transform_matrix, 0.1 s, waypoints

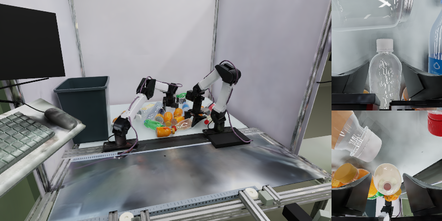R 147 -162 33, 0 14 -99, -96 -28 -4, 76. L 448 -100 18, 58 -20 -79, -34 -94 -1, 80. Camera -994 251 608, 91 -19 -37, -22 -98 -2
right matrix: 0.285 -0.959 0.001 0.147 -0.949 -0.282 0.140 -0.162 -0.134 -0.041 -0.990 0.033; gripper: 0.076
left matrix: 0.740 -0.343 0.578 0.448 -0.278 -0.939 -0.202 -0.100 0.613 -0.011 -0.790 0.018; gripper: 0.080

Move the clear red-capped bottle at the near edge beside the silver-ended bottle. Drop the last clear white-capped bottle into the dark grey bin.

right matrix: 0.293 -0.956 0.018 0.151 -0.946 -0.287 0.149 -0.160 -0.137 -0.061 -0.989 0.033
left matrix: 0.734 -0.340 0.589 0.449 -0.269 -0.940 -0.208 -0.100 0.624 -0.006 -0.781 0.027
